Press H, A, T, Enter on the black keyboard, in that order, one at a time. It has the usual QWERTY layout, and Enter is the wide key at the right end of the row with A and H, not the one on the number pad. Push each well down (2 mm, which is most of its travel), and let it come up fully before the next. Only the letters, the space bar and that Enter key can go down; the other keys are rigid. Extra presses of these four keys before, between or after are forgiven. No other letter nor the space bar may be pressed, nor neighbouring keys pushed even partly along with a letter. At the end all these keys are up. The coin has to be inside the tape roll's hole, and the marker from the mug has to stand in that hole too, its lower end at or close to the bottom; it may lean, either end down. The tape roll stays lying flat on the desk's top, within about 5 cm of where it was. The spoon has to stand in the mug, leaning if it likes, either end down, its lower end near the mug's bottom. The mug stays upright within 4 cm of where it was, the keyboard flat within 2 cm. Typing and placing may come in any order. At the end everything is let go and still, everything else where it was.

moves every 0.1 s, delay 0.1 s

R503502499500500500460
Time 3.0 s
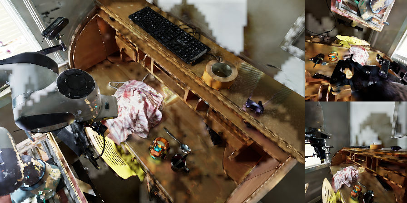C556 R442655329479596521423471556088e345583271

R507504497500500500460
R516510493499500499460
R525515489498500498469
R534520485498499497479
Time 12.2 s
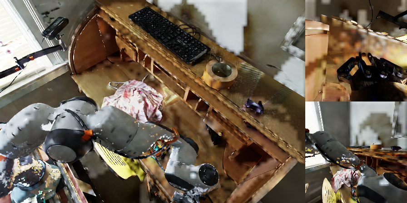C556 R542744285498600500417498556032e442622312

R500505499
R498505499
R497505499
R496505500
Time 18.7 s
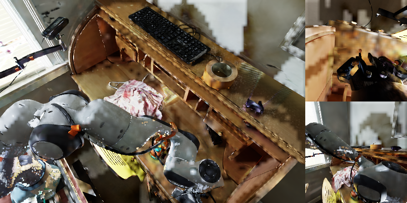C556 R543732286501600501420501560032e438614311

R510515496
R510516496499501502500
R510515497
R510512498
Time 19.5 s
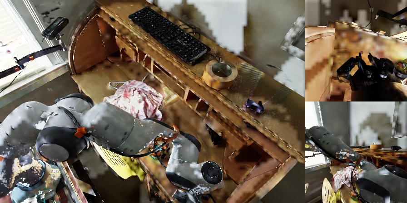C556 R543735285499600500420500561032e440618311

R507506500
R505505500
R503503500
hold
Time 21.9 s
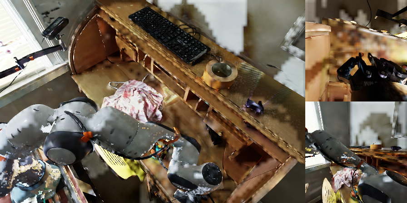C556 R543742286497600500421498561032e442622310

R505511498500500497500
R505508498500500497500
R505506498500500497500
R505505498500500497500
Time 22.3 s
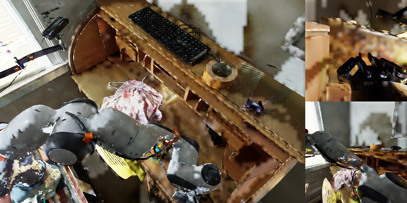C556 R543744285498600500421498561032e442623310

R505505498
R504505498
R503505499
R502504499
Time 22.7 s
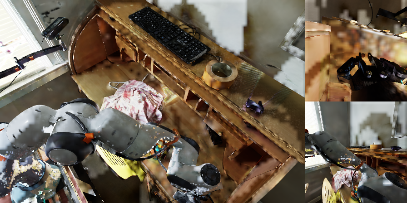C556 R544744285499600499421500561032e443623310

R501503500
R500503500
R500503500
R500503500
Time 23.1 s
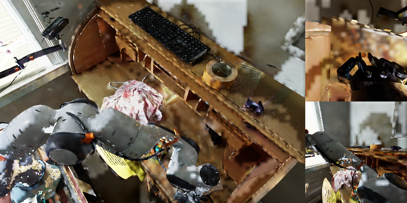C556 R545744285500600499421500562032e443623310

R500503500
R499503500
R499503500
R499503500
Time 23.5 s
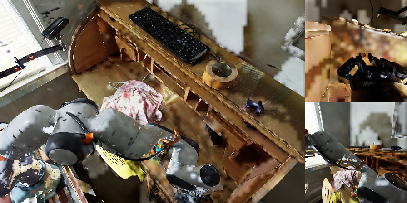C556 R545744285500600500421500561032e443623310

R499503500
R499503500
R499501500500499500468
R499499500500499500468
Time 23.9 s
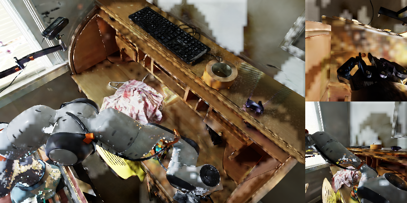C556 R545744285500600500421500561031e443623310

R499500500500500500471
R498500500500500501481
R498500500500500501483
R498500500500500501483
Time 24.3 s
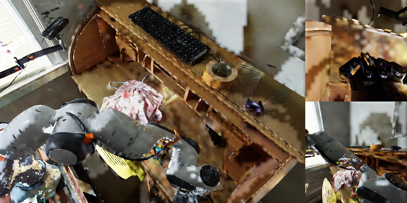C556 R545744285501600500421500561017e442622310

R498500500500500501483
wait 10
R498499500
R498497500
R498492500
R498486500
R498474500
R498463501
R496447504501502499490
R492434506501503499490
R486425512502505498490
R480422517503507497490
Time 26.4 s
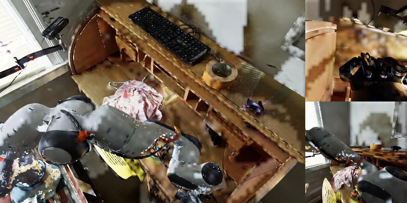C556 R547734286504600502421502561017e440617310

R475421523504509496490
R471421527505511496490
R471422531506512495490
R472423533506512494490
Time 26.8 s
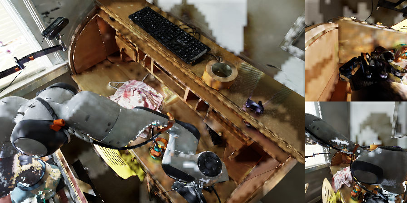C556 R545714293510599506425504567017e431604311

R474425536505512494490
R475427538505512493490
R477428540505512493490
R478429541506512493490
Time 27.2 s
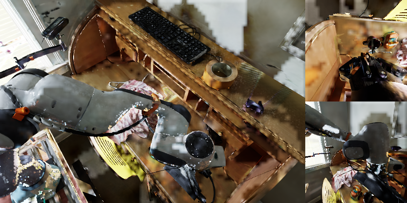C556 R542694305518598511432504574017e418592311

R479429540506512493490
R479429539506512493490
R480430538506512493490
R480430538506512493490
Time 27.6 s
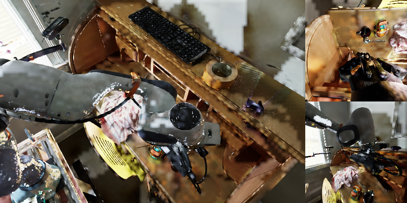C556 R539674319527595515440505580017e406584310

R481431538506512493490
R481431538506513493490
R482432538506513493490
R483433538507512492490
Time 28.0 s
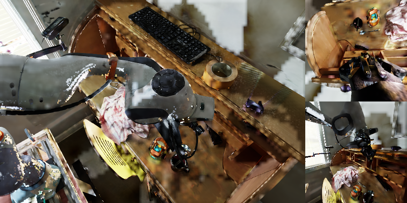C556 R537655332536592517449504586017e396579306

R486435538507512493490
R490437537506511493490
R501443537505510494490
R512448537504509495490
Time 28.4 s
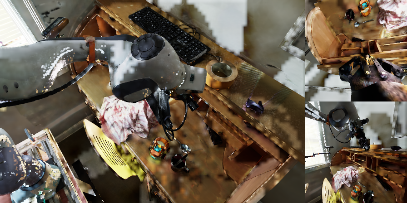C556 R534637346545587520457502590017e390577304

R524460532502508497490
R533470528500507499490
R538479524499506500490
R542484525499505501490
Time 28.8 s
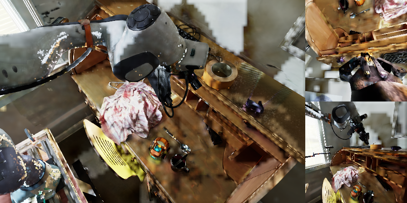C556 R538625357550584521460500592017e392578307

R543487525499504502490
R541487522499504502490
R534488516499504502490
R529488514499503501490
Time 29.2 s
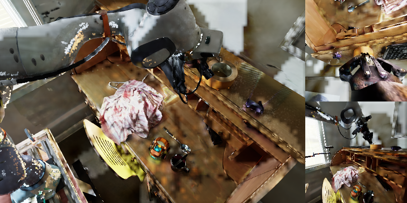C556 R548623365550584520462500592017e402584316

R524488512499503501490
R520487510
R517488508
R514489507
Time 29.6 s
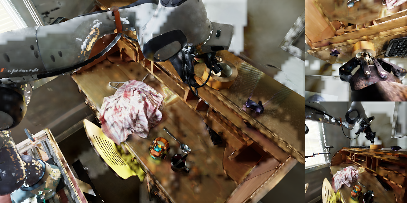C556 R555622369550584520462501593017e409589321

R511490505
R509490505
R508490505
R508490505
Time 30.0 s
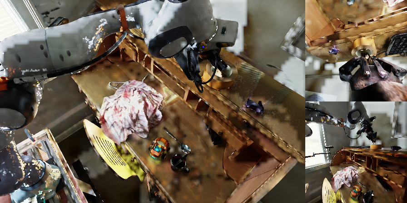C556 R558621371550584519462501593017e414592323

R507491504
R504492503500503501490
R502493501500503502490
R500493501501503502490
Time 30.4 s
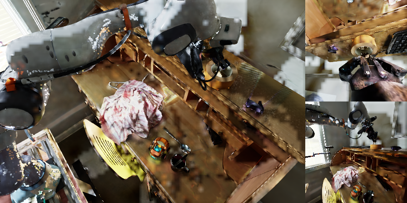C556 R560621372550584519462502593017e416595324

R499492500501502502490
R498492499
R498493500
R499496500
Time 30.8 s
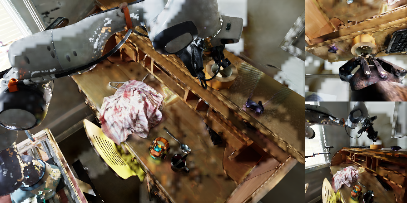C556 R560619372549585519463501593017e417596324

hold
hold
hold
hold
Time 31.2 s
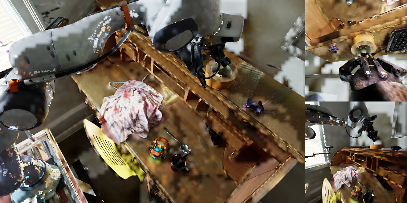C556 R560619372549585519464500593017e418596324

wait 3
R500501501
R500503501
R502509502
R503514503
R506520504
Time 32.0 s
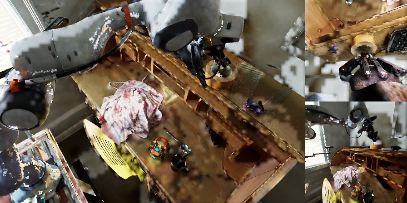C556 R560620372549585519464500593017e418596324

R508522504
R510523504
R511521504
R509517503
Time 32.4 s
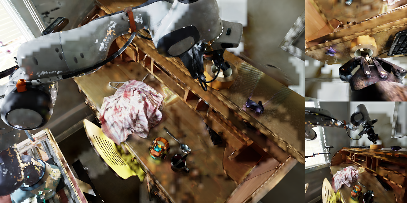C556 R562626373548586518464500593017e420598325

R508513502
R507510502
R506509502
R506509502
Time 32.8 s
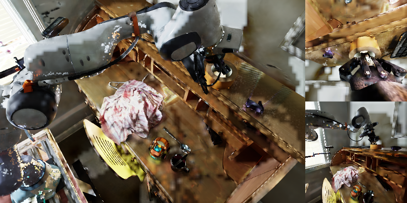C556 R564630374548586518464500593017e421600326

R505507502
R505506502
R505506502
R505504501
